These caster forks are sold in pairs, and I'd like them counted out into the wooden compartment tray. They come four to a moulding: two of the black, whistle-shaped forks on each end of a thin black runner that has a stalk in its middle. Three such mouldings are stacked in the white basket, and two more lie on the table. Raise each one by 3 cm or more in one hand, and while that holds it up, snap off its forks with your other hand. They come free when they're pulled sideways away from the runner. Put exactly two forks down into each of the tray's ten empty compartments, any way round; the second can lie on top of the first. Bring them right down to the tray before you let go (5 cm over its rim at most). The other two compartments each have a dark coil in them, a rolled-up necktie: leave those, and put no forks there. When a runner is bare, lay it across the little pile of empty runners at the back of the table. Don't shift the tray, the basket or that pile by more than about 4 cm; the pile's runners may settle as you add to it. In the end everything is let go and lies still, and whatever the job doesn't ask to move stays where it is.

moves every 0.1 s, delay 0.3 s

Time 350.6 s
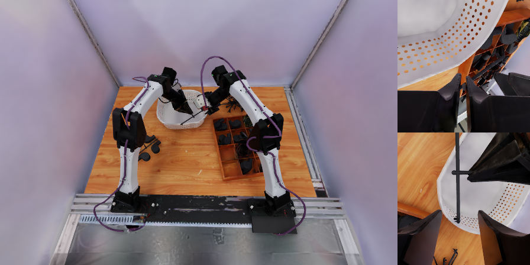C559 R500673386430571492445455570050 L486679387558581512576441527004

R495505504499498505500 L502496504504501501497
R496507503498498504500
R496507503498498504500
R496506503498499504500
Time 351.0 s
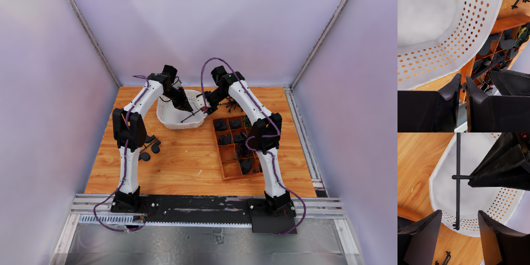C559 R498674388429570493445451568050 L487678390556581518578442522004

R496501503499499504500
R497496502500499505500
R497495500499499504500
R498495499499499504500
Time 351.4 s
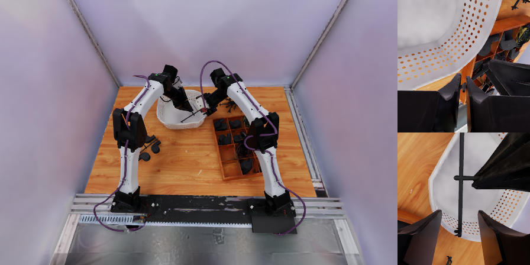C559 R498678389429570492445452568050 L487678391555581519579442521004

R498495498498499504500
R498495498498499504500
R499496498498499503500
R499496499
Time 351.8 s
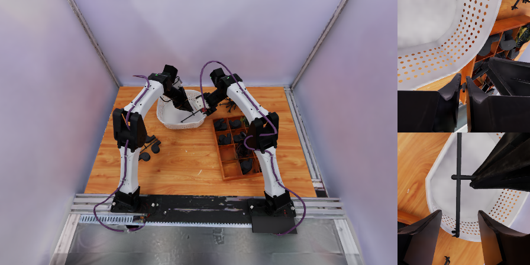C559 R497678390429570493445451567050 L487678391555581519579442521004

R499497499
R500498498
R501499497
R501500497
